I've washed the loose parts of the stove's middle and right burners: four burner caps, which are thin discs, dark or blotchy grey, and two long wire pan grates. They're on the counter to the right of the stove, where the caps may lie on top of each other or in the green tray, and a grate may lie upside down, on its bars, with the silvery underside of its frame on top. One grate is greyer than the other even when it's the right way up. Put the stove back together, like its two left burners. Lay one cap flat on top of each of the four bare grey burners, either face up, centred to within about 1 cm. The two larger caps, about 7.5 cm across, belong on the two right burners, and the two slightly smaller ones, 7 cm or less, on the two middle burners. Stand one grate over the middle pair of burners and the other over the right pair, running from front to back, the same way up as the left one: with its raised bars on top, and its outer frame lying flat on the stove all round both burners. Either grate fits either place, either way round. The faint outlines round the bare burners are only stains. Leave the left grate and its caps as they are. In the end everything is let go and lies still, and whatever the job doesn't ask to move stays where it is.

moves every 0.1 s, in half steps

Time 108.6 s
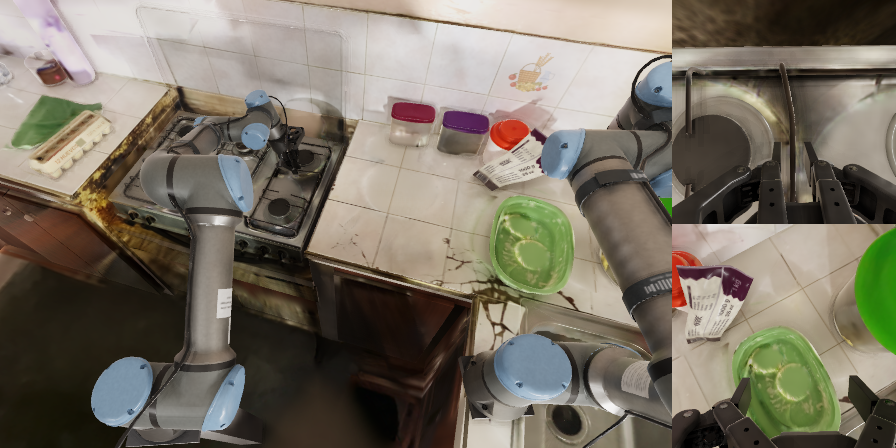C557 R642665387525594524569500428087 L456759478530595490470500405022

L497428489
L494418481
L487406460500500500540
L482400448500500500540
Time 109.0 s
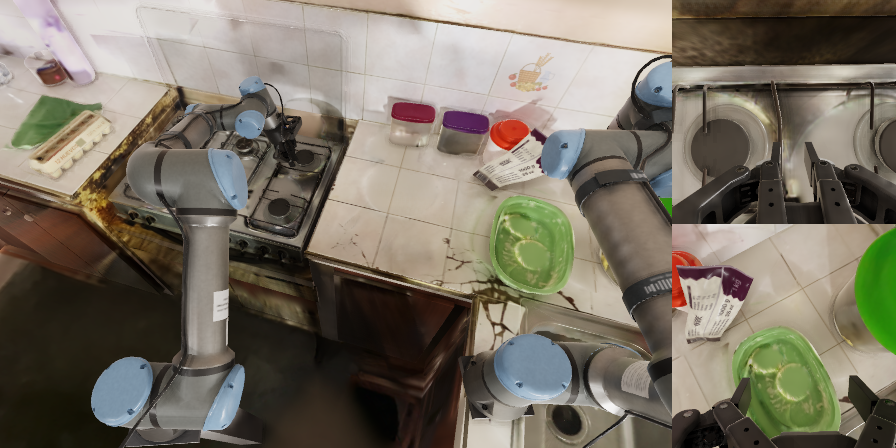C557 R642665387525594524569500428087 L454744473530595490470500405030

L480392438500500500540
L479392440500500500540
L479392440500500500538
L479394440500500500526
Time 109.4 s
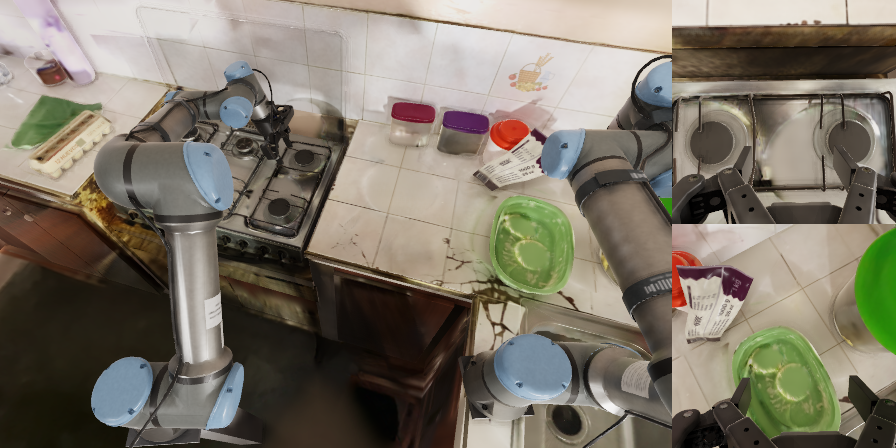C557 R642665387525594524569500428087 L451724462530595490470500405081

L486434461500500500514
L493472483
hold
L498504499
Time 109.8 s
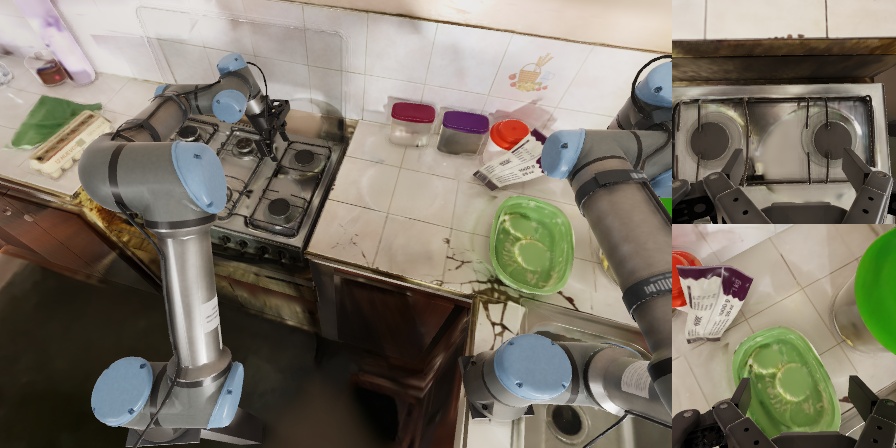C557 R642665387525594524569500428087 L450718459530595491470500405087

hold
hold
hold
hold
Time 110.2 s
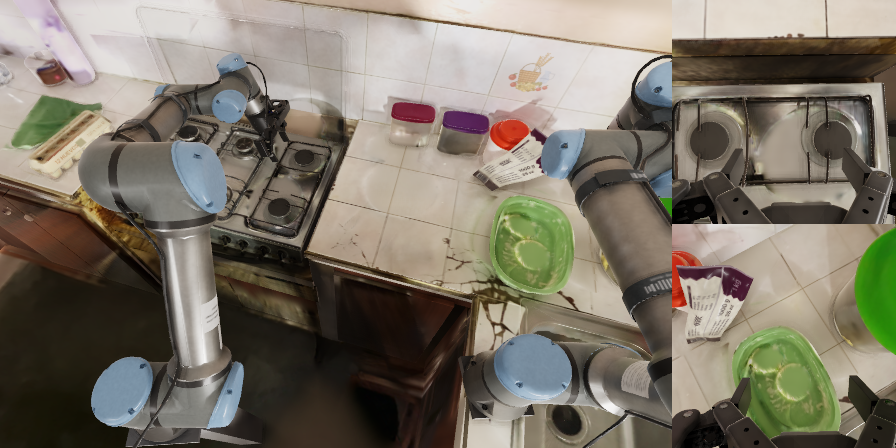C557 R642665387525594524569500428087 L450718459530595491470500405087

hold
hold
hold
hold
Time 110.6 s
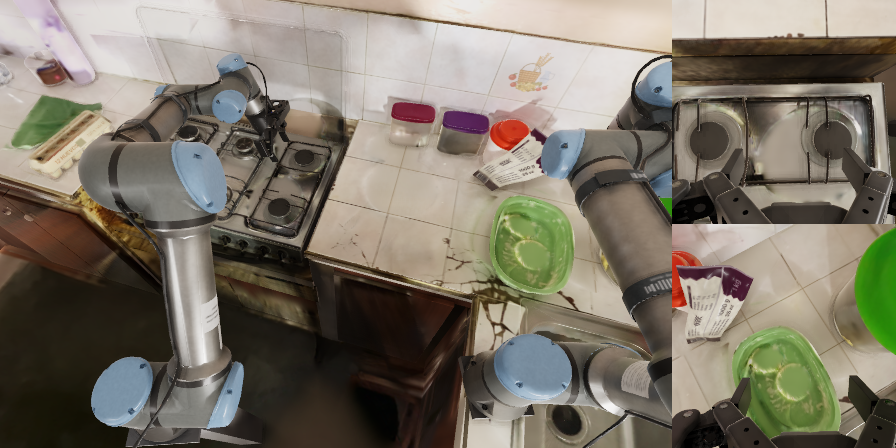C557 R642665387525594524569500428087 L450718459530595490470500405087

hold
hold
hold
hold
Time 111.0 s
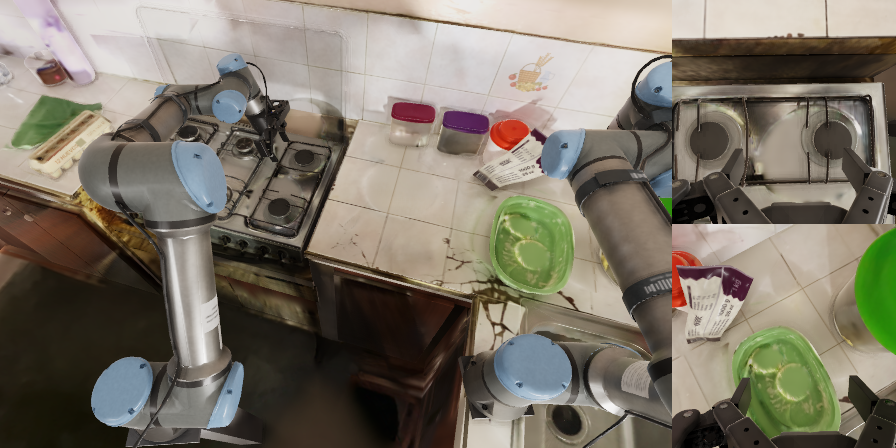C557 R642665387525594524569500428087 L450718459530595490470500405087

done
